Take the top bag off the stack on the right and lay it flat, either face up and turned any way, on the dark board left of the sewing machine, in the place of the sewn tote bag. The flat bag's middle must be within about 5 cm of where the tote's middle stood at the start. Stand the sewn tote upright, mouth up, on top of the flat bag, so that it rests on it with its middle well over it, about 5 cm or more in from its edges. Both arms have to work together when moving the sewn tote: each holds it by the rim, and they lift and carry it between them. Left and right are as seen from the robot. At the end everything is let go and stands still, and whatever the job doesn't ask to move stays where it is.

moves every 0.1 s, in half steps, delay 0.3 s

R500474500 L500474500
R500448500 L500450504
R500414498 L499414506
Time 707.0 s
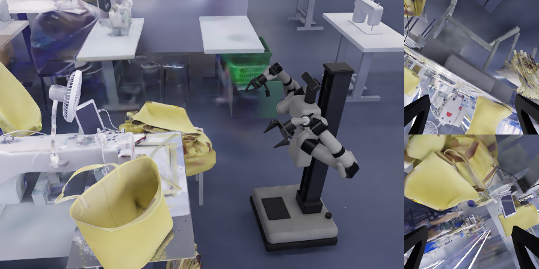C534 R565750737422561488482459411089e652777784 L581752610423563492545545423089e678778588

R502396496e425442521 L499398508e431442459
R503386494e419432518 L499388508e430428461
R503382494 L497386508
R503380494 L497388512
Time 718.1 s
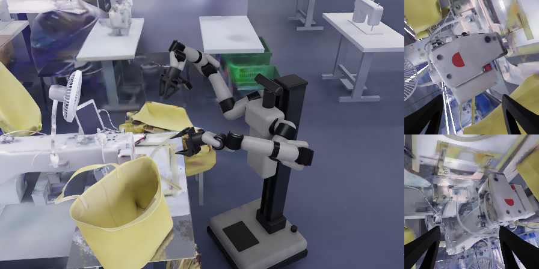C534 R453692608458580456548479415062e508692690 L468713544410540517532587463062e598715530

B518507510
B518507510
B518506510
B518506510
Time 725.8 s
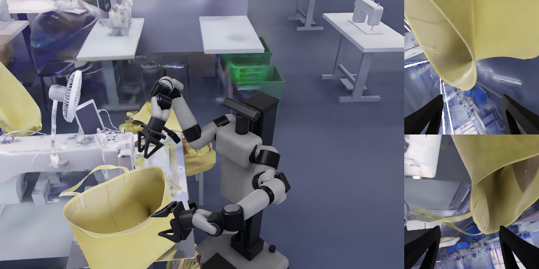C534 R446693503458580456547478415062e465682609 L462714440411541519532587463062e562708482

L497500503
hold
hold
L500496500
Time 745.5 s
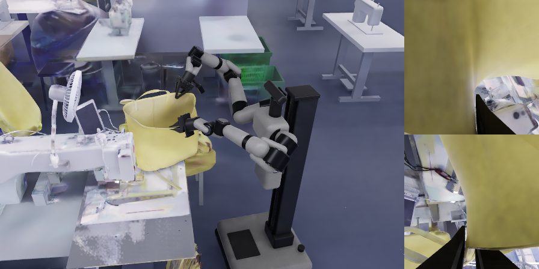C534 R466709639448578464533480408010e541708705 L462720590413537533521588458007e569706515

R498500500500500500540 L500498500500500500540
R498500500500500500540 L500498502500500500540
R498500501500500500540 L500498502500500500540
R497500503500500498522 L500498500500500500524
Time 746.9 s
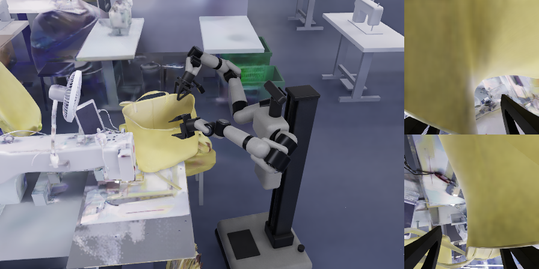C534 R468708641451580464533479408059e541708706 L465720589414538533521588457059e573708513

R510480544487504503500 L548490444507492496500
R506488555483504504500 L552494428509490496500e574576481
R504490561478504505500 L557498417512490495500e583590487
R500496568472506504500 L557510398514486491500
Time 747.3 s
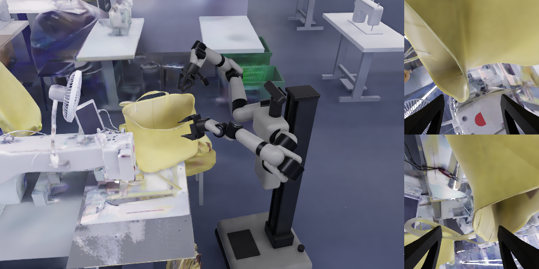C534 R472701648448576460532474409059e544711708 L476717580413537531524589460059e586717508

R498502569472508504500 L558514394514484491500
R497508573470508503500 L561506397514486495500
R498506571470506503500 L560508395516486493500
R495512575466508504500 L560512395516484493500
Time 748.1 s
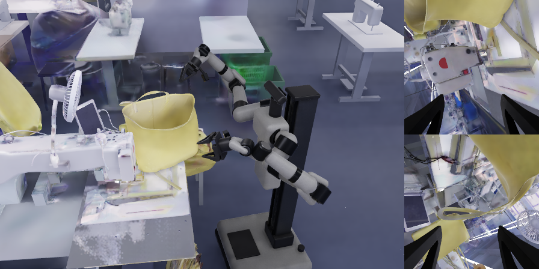C534 R471702675440553440527442423059e550733714 L499720541411540523536591479059e617747512

R491538557460510505500 L539522450509492496500e520550529
R492538553459508507500 L533518467506494499500
R492536550461508507500 L528518476502496500500
R491538545461510507500 L522528485
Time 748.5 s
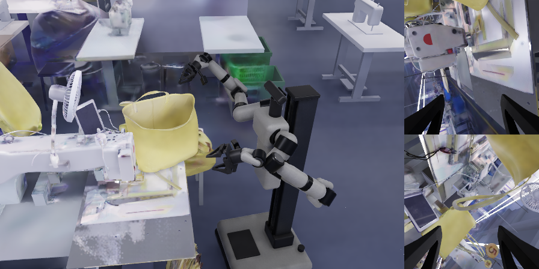C534 R468711689435535433523424439059e553747713 L508725528412542520541591490059e625756519

R490540543459510507500 L519532490503498497500
R488546540459508507500 L517532498e506534526
R488546540459510507500 L514534501e504538528
R488546540459510509500 L514526503
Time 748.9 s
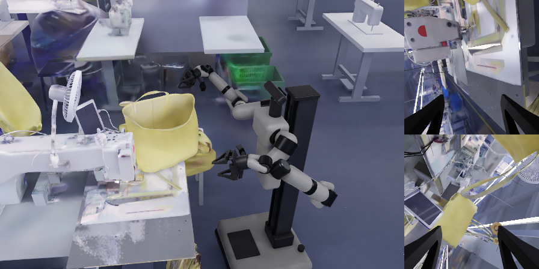C534 R466721698429514431522411460059e554761708 L512728525411541519540591491059e628762524

R489548538459508507500 L516524502
R489548538459508507500 L513530505
R489546537461510507500 L513532505
R488546534463510508500 L511530505e503530530
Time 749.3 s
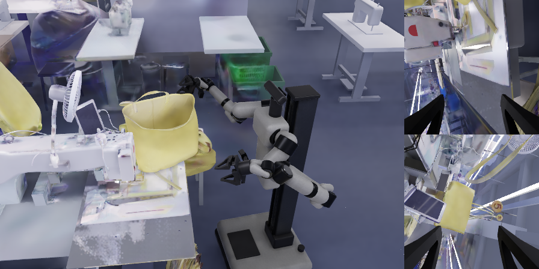C534 R464733706424492435523404485059e552773699 L515734525411542519541591491059e630768528

R488546534463508508500e489520469 L512530503e500534533
R490532526470506507500e496512481 L512520503
R493526521479504503500 L510514502
R497512514487504501500 L503510505
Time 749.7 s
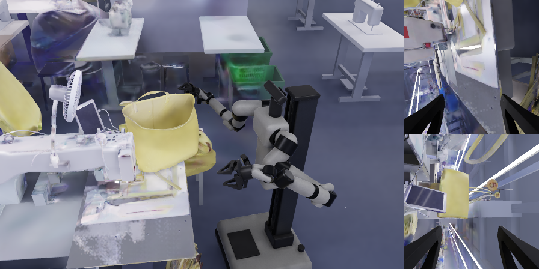C534 R461743714421473445527404509059e550780691 L518741525411542519542591492059e632771533

R497502503 L501506504e496508507
R499490498 Le495508505
R498492500
R498492500
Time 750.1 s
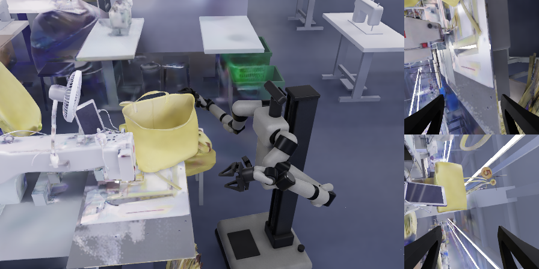C534 R461748717420467450528406517059e549782689 L519743526411542519541591492059e633774536

R498492500
R498494500
R500496500
hold
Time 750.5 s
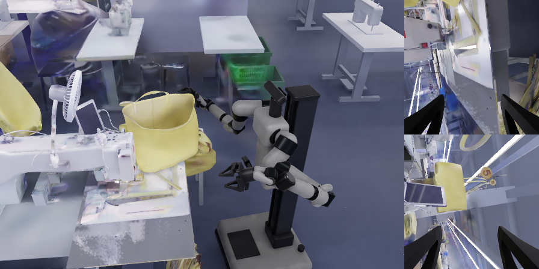C534 R461747717420467450528406517059e549782689 L519743526411542519541591492059e632774536

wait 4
B499495496
B498490493
B497485491
B496482490
B496481489
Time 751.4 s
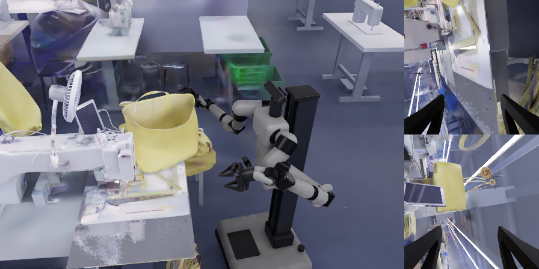C534 R461747718420467450528406517059e549782690 L519743527411542519541591492059e632775537

B496481489
B496481489
B496481489
B496481489
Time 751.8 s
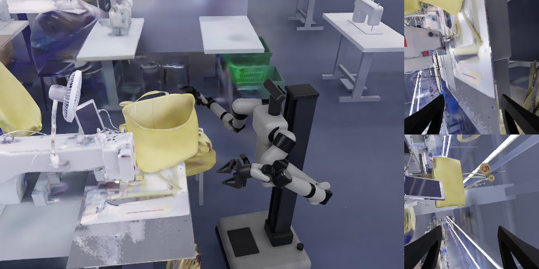C534 R463747725419467452529406516059e550782695 L516743533412542521541591491059e630775541

B496481489
B496481489
B496481489
B496481489
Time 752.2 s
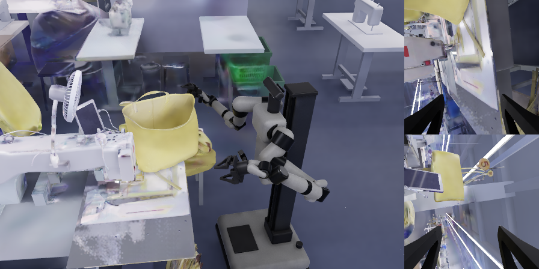C534 R465747733418467454529406516059e552782701 L514743540412542523541591490059e628775545

B496481489
B496481490
B496481490
B496481489
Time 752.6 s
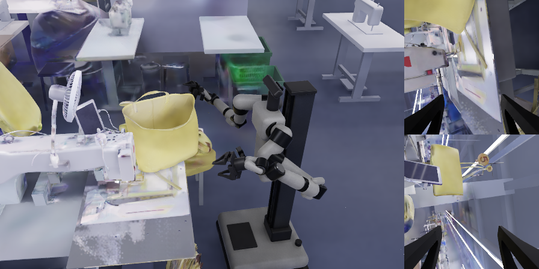C534 R468747741417467456529406515059e554782706 L512743546413542525541591489059e626775549

B497481489
B497481489
B497481489
B496481489
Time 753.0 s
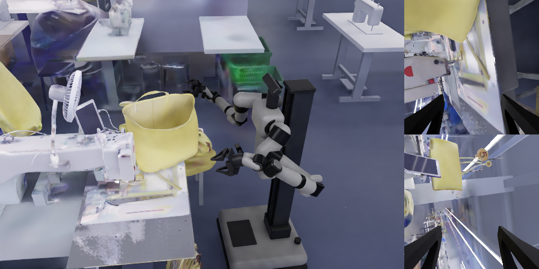C534 R470747749416467458530406515059e556782712 L511743553413542527541591488059e625775553

B496481489
B496481489
B496481489
B496481489
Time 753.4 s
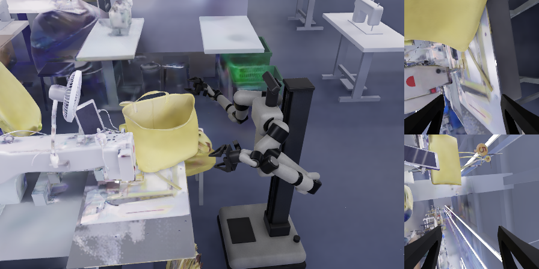C534 R473747756415467459530406514059e558782718 L509743560414542529540591487059e623775557

B496481490
B496481490
B496481489
B496481489
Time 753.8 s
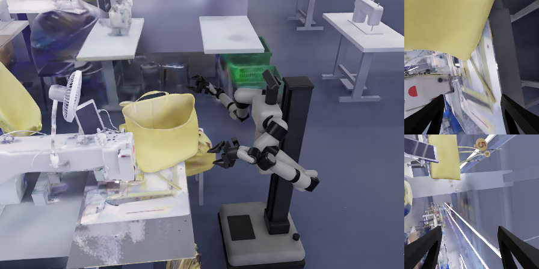C534 R476747764414467461530406513059e560782724 L507743567415542531540591486059e621775562

B497481489
B497481489
B497481489
B496481489
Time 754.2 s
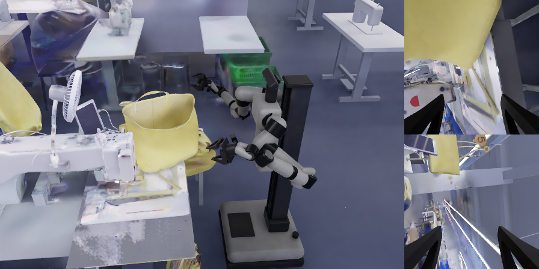C534 R479747771413467463531406512059e562782729 L506743574416542533540591485059e620775566

B496481490
B496481490
B496481490
B496481489
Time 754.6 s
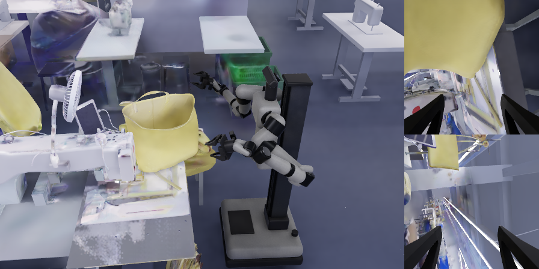C534 R483747779412467465531406512059e564782735 L505743581416542535539591484059e619775570

B496481489
B497481489
B497481489
B497481489
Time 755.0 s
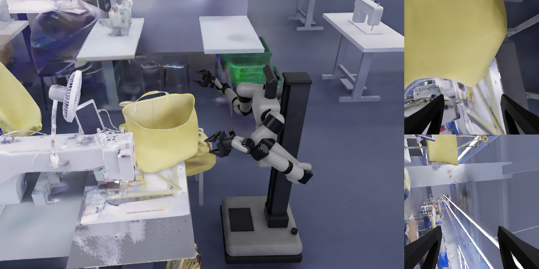C534 R486747786411467467531406511059e567782740 L504743587417542537539591483059e617775575

B496481489
B496481489
B496481489
B496481489
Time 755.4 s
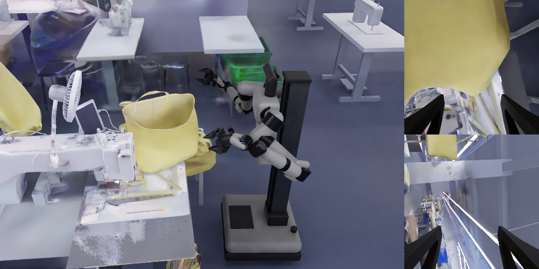C534 R490747794411467469531406510059e569782746 L503743594418542538539591483059e616775579

B497481489
B497481489
B498486493
B498491496
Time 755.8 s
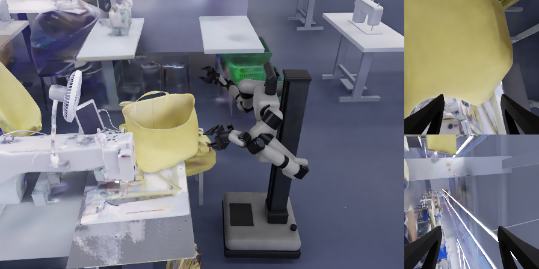C534 R494747802410467472532406510059e572782752 L502743602419542541538591482059e615775584

B499495498
hold
hold
hold
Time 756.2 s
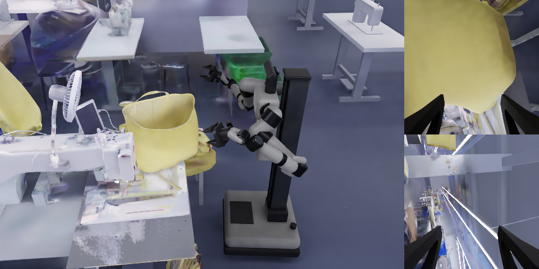C534 R496747805410467473532406509059e574782755 L502743606419542541538591481059e615775586

hold
R498524502 L500512500
R496548504 L500526500
R494578508 L500542500
R494592508 L500552498
R494598508 L502560500
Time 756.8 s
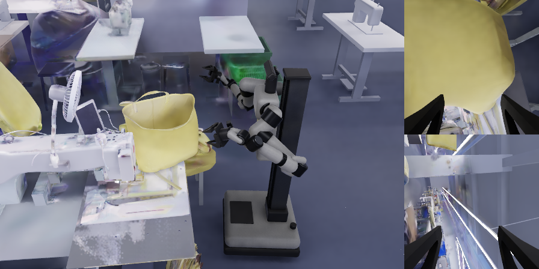C534 R496752806410468472531405509059e572781755 L502746606420543541538590480059e616774587

R498602506498502498500 L502560502
R500574508502500500500e535538519 L502536502
R502580504500502494500e526558507 L500542504
R502556508504498500500 L498530500
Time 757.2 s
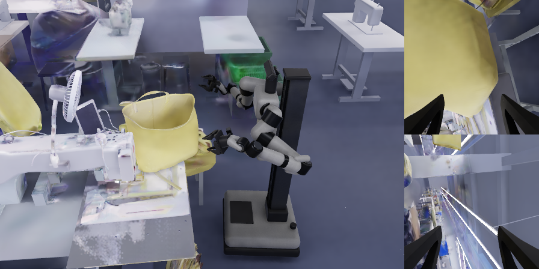C534 R494770807410465473533406511059e571781756 L502756605419543541538590481059e620775588

R498576504500502496500 L498544498
R498558506502502500500 L498530498e480572497
R498534504504498504500 L498520498
R498556506500500500500 L498528498
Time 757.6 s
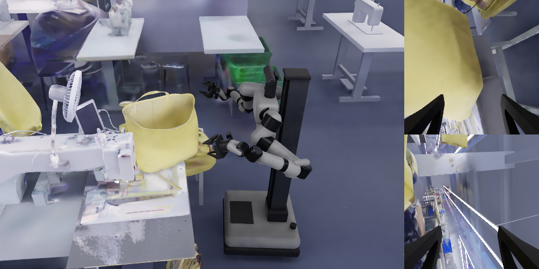C534 R494782807409468474530405510059e574789757 L502762606419543541538591481059e620782588

R496548508502498504500 L500530496
R498574506498502498500 L500546496
R496558506502498504500 L498532496e478572497
R496574502498502498500 L498544498e480576503
